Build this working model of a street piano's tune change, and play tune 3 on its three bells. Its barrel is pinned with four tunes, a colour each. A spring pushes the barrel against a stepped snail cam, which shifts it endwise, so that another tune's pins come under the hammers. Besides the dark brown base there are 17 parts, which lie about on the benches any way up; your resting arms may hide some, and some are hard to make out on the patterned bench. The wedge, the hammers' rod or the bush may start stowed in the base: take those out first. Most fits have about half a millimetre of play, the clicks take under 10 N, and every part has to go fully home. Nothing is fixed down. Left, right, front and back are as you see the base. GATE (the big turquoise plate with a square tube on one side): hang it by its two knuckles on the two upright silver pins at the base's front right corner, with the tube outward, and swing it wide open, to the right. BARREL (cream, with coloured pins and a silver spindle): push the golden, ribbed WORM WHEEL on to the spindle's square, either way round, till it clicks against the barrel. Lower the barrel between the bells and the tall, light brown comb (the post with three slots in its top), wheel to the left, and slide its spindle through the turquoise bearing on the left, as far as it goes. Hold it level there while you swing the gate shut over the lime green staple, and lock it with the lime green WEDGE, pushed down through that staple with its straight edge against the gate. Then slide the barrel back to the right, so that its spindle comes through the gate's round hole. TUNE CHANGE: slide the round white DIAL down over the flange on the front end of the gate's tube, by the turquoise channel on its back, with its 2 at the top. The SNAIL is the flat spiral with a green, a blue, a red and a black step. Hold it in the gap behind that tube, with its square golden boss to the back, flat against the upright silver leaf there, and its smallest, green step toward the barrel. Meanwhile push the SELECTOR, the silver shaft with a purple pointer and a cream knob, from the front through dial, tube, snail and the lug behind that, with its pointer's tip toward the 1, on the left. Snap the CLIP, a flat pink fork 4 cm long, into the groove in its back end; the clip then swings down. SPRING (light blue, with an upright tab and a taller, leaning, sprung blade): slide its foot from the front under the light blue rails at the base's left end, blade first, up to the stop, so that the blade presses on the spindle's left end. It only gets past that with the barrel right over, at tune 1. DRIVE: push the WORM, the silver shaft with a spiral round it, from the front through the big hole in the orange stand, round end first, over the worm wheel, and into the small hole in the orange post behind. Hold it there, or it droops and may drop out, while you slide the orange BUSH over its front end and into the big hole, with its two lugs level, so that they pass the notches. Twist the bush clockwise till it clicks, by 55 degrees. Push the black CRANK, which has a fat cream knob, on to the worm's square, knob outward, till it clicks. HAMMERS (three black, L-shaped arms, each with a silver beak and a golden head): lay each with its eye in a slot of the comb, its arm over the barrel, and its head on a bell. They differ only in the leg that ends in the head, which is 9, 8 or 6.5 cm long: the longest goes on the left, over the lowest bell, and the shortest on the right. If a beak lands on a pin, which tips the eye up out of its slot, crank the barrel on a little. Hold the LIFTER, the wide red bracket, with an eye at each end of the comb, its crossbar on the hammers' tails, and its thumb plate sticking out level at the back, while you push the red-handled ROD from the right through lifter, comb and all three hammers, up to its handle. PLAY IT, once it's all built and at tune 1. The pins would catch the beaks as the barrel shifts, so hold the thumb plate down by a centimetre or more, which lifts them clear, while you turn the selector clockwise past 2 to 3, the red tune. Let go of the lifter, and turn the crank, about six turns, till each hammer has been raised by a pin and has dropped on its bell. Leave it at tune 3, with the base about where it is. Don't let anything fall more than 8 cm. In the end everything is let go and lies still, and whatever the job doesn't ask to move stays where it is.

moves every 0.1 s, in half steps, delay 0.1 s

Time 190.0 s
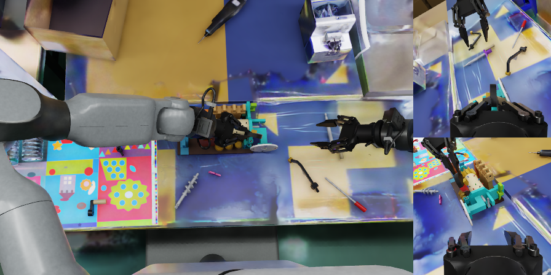C575 R577749318434572519537510592062e646640230 L532747317571570509478534408012e416636291

R548504458510490490500 L519504523484486505490
R562506451510492490500 L527498529484486505490
R540502468508494494500 L515500523490490504490e528492511
R519504485 L521500529486486505490e535496514
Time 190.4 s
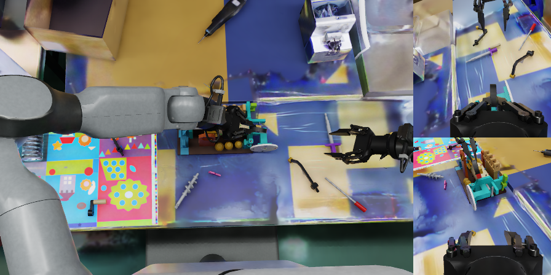C575 R587750311437575520531501595062e647637223 L536746320568573507486523404012e420637294

L526502537478480509490
L525496533486488503490
L519504529488488503490
L519512527484484505490
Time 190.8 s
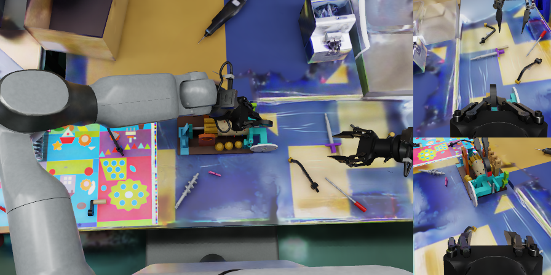C575 R588750310437575520531500595062e647636222 L540746325565576504495509401012e427637296

L525506527486488505490
L513506523492492504490
L505512514
L500518506
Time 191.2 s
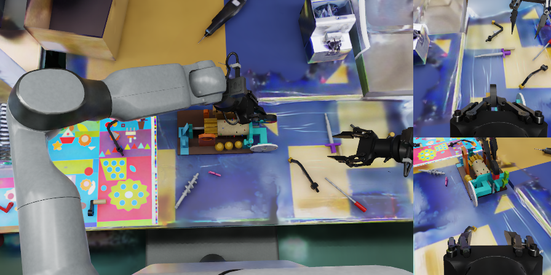C575 R588750310437575520531500595062e647636222 L544747329563578502502500400012e432639297

L502518502500498502490
L500516504
L500516502
L500516502
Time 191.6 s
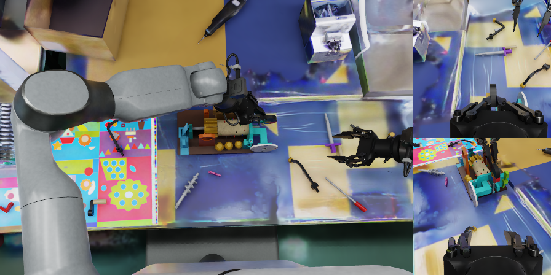C575 R588750310437575520531500595062e647636222 L544750329563578502503500400012e433641297

L502514502
L500514504500500502490
L500510504
L500506504
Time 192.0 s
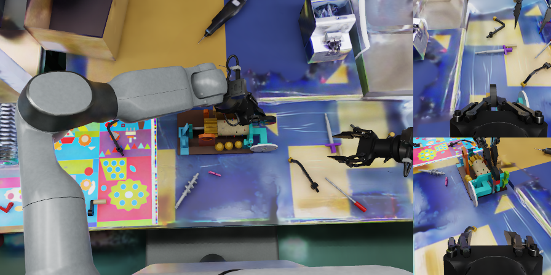C575 R588750310437575520531500595062e647636222 L544752330562578501503499400012e433642297

L500504502
L500504500
L500504500
L500504500
hold
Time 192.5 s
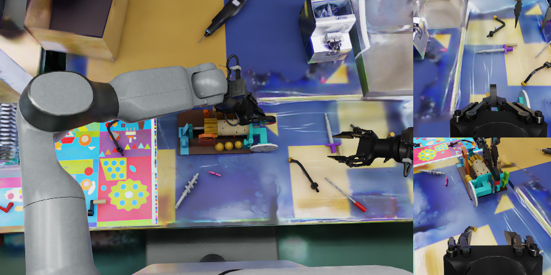C575 R588750310437575520531500595062e647636222 L544752330562578501503499400012e434643298

hold
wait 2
L500508502
L500516502
L500522500
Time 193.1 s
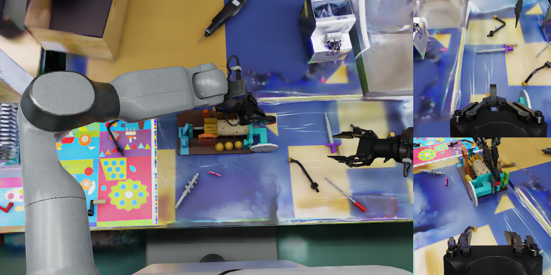C575 R588750310437575520531500595062e647636222 L544753330562578502503500400012e434643298

L498522498
L498518498
L498510498
L500508498
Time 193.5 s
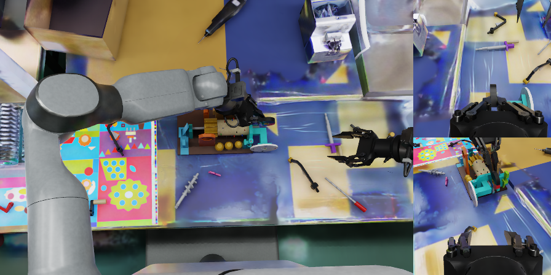C575 R588750310437575520531500595062e647636222 L544756330562578502503500400012e435645298

L500510498
L500514498
L500514498
L500510498
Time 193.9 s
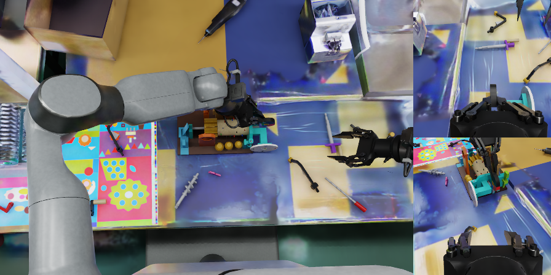C575 R588750310437575520531500595062e647636222 L544758330562578502503500400012e436646298

L500506498
L500504498
L498504498
hold
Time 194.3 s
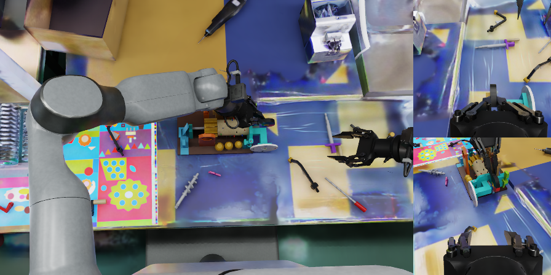C575 R588750310437575520531500595062e647636222 L544759330562578502503500400012e436646298

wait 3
L500502496500500502490
L500506492
L502510492
L502514494
